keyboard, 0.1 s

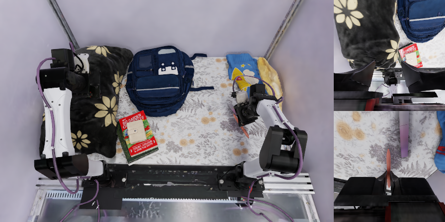R 346 879 443, -12 95 28, 94 1 34, 9. L -321 649 464, 1 83 56, 100 1 -2, 83. Camera 946, -1 86 51, 100 2 0

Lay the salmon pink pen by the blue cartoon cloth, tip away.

R> a10 w11 e2 x9
